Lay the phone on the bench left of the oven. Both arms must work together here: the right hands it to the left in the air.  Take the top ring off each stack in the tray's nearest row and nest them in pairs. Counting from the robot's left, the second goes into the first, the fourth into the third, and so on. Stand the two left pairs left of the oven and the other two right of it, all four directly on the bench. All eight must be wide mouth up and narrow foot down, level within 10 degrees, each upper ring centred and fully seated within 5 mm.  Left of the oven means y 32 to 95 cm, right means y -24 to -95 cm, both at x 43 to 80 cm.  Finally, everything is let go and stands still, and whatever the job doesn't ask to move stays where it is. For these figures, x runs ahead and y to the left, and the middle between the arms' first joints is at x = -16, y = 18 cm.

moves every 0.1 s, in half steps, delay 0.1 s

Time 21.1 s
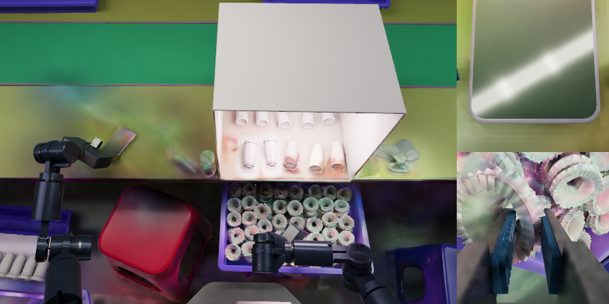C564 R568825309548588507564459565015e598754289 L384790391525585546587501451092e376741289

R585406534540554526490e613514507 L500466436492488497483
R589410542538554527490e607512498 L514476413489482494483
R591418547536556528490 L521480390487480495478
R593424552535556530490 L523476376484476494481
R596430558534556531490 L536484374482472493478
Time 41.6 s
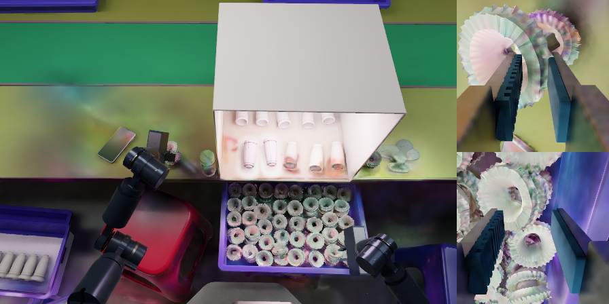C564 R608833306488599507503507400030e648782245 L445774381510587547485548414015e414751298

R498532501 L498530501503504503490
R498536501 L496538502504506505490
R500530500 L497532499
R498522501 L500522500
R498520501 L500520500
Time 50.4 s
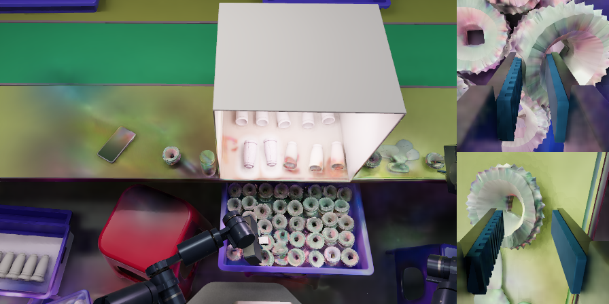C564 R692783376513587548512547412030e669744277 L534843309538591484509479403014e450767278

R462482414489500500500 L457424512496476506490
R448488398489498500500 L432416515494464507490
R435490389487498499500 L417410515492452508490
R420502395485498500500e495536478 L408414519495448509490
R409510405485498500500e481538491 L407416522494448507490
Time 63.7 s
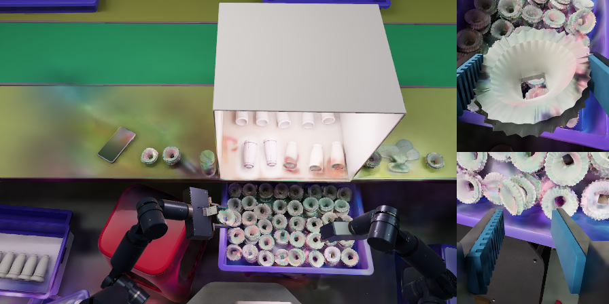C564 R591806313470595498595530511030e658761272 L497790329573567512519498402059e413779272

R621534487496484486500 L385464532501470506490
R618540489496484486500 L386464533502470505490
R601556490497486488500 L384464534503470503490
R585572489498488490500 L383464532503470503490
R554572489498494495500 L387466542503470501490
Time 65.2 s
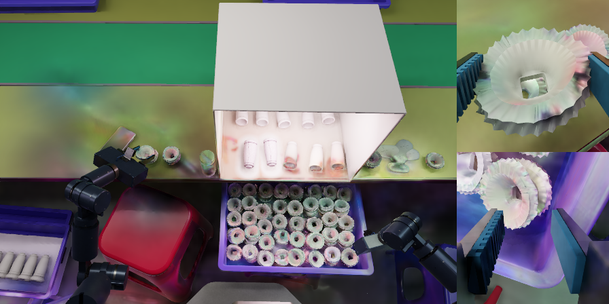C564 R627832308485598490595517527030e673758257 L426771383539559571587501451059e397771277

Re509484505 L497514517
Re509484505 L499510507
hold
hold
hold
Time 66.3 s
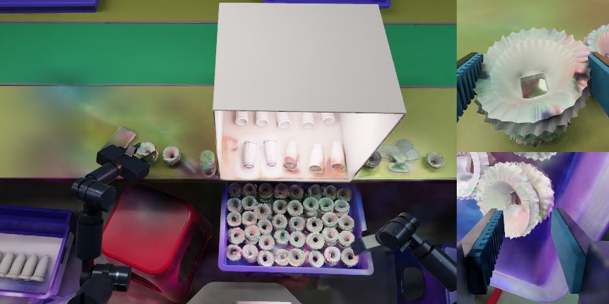C564 R626837309485598490594518528030e673757258 L425777387538558572588502453059e399773276

R495522498e502492505 L499522498
R497520497e505488506 L500518500
R499518498 L500518500
R497518499 L500516500
R497518499 L500514500
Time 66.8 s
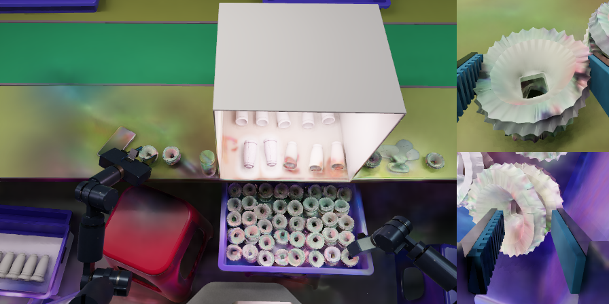C564 R624843308485598489594518528030e673757258 L425783387538558572588503452059e399775273

R499510498498500501470 L500508500
R499502498498500501470e504492505
R500500500500500500486
R500500500501500502487
R500500500500500500487
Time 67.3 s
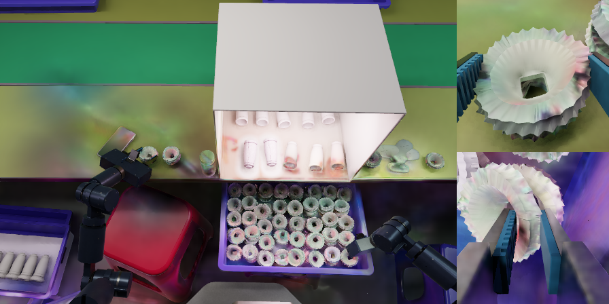C564 R624844308484598489594518528014e672757259 L425784387538558572588503452059e399775272

hold
hold
hold
hold
R497492499 L500500500501500502516
R494482501 L500500500501500502516
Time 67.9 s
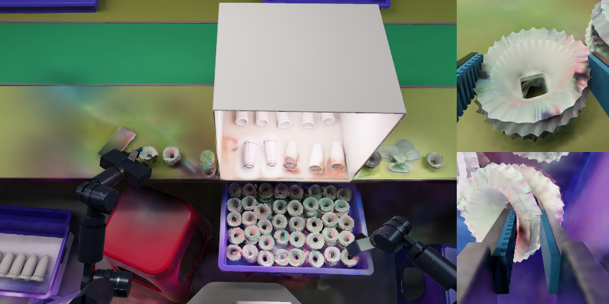C564 R624844308484598489594518528014e673757259 L425784387538558572588503452062e399776272

R491468500 L500500500500500500509
R489456500500502500490
R503434507503516497490 L497494493
R518416512506526495490 L494488487
R541404519509540491490e536458486 L489480474
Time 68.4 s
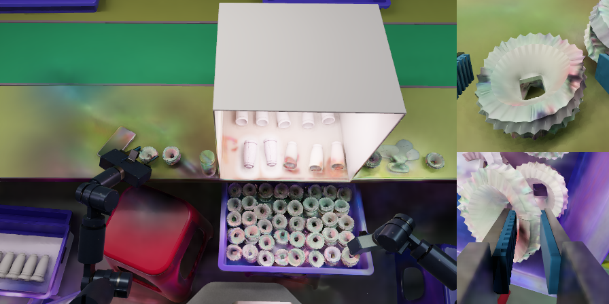C564 R623832308485598491597516520014e675753259 L425783387538557573588503452074e399776272

R560396526513554490490 L482474464
R569398537514558492490 L487472451
R572402543515560493490 L494472437
R573406551516560497490 L499470428
R576412554517558499490 L498470422
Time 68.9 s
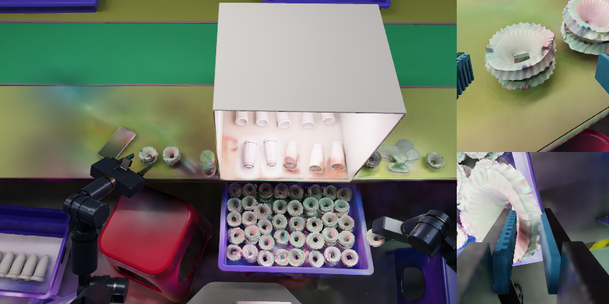C564 R638807316492599507596510474014e683744256 L422776376538557573588503452074e396778268

R580416561518558501490 L499472430
R579422565519558503490e501492508 L500476441
R580428572520558504490e496498515 L500486461
R578434577520556506490 L501492478
R577440584522556510490 L500496489
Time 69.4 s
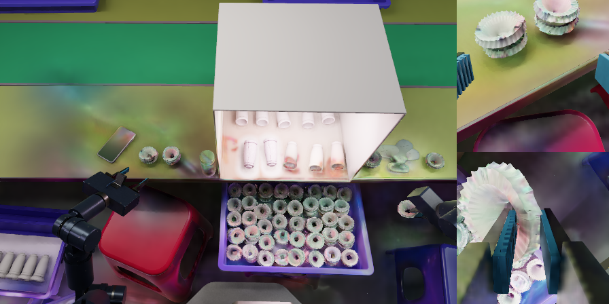C564 R662783335502596528562521425014e685739257 L422769358538557573588503452074e395780262

R576446591525558513490
R572458597526556515490e476512539
R570468602524554515490e467516550
R557480604524550520490
R553486603526546519490
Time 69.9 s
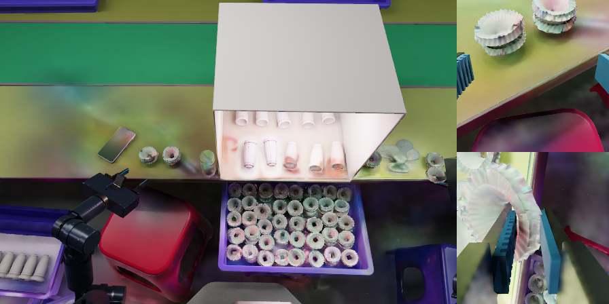C564 R681772359509589545515543411014e680739265 L422769357538557573588503452074e395781261

R545496585520538515490 Le512502503
R533502569516528512490e469506538 Le515502504
R519510542510516509490e476514524
R506518519504506505490
R502508510
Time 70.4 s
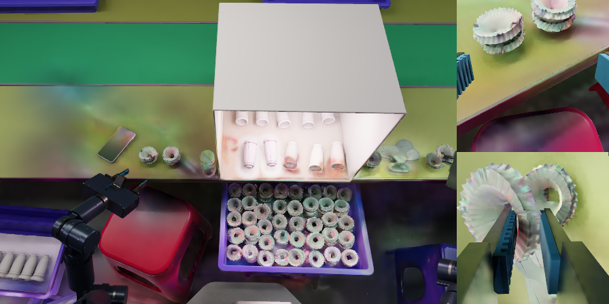C564 R692772379514581557481558421014e673741274 L422769357538558572588503452074e396781262

hold
hold
hold
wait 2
R500508500499498498490
R502516499
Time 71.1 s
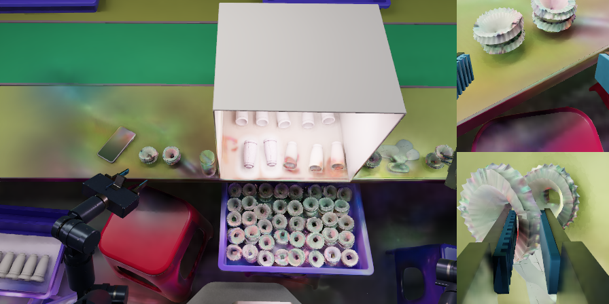C564 R692773380514581557480558421014e673741275 L422769357538558572588503452074e396781262

R503526501500496496490
R503536501499492494490
R502530499498494496490
R500520500
R500518500
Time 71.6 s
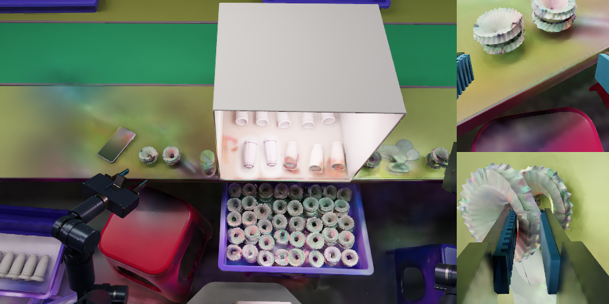C564 R693780380514581557485559421014e673744273 L422769357538558572588503452074e396781262

R500518500e491518500
R500516500e491516500
R498516501
R500508500
hold
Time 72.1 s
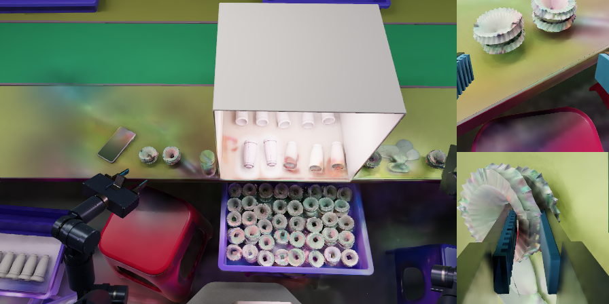C564 R693784380514581557486559420014e672747272 L422769357538558572588503452074e396781262

R500500500500500500516
R500500500500500500516
R500500500500500500506
hold
hold
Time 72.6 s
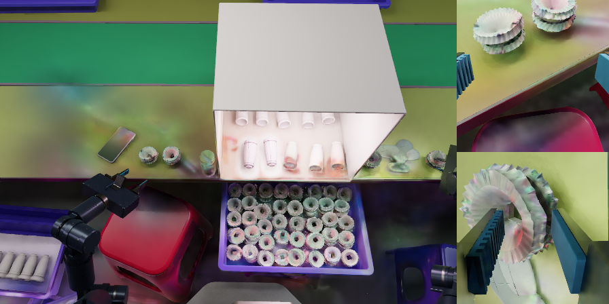C564 R693784380514581557486559420030e672747272 L422769357538558572588503452074e396781262

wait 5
R499492494
R496482486
R495468474
R495458465
R498456446
R499458428
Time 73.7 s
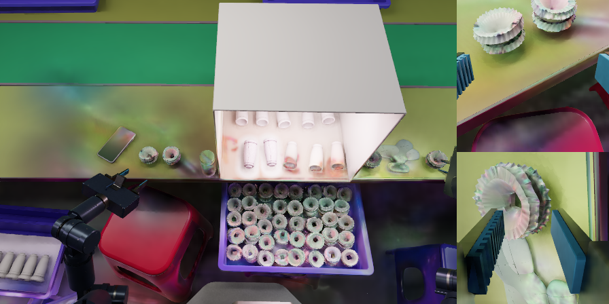C564 R691777374514581557486559420030e675746269 L422769357538558572588503452074e396781262

R502462427
R504466430
R503476453e511508475
R500486471e503508488
R499494487
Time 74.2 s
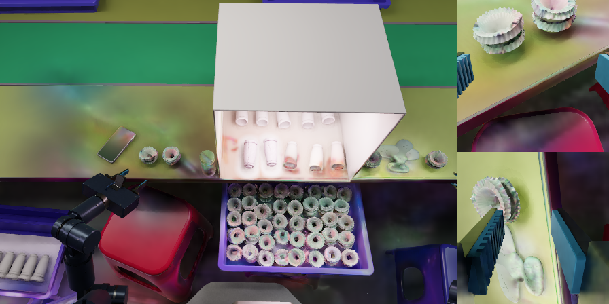C564 R691768358514581557486559420030e681747259 L422769357538558572588503452074e396781262

hold
hold
hold
hold
hold
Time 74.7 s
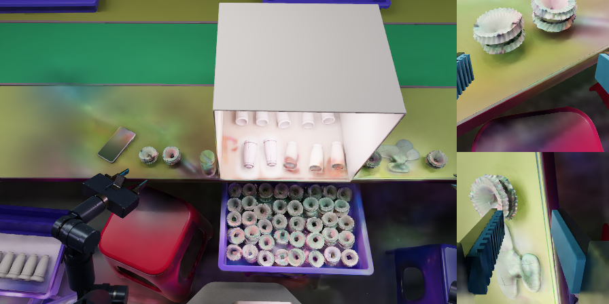C564 R691767357514581557486559420030e681747258 L422769357538558572588503452074e396781262

hold
hold
hold
hold
hold
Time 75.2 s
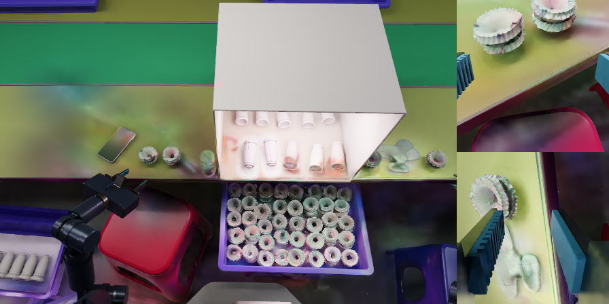C564 R691767357514581557486559420030e681747258 L422769357538558572588503452074e396781262

hold
hold
hold
hold
hold
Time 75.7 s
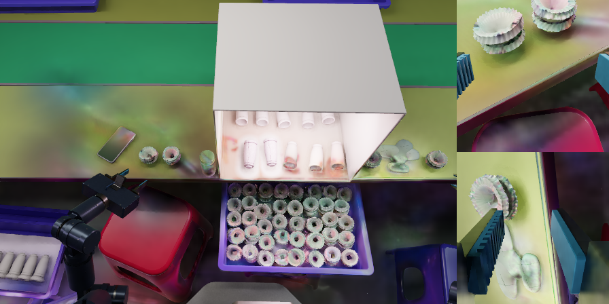C564 R691767357514581557486559420030e681747258 L422769357538558572588503452074e396781262

done
